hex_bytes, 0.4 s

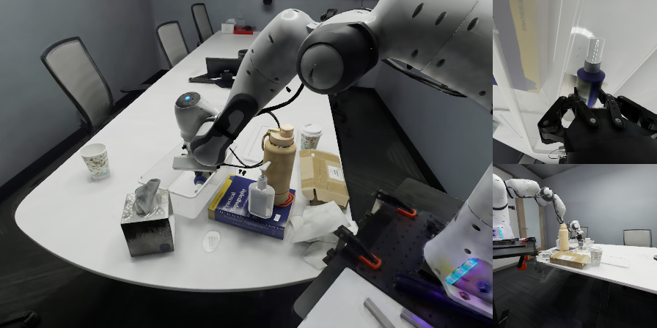R -135 613 793, 4 96 29, -100 2 8, 50. Camera 641, 2 58 81, 100 -3 0

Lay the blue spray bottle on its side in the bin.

8037FD802800800800E3B
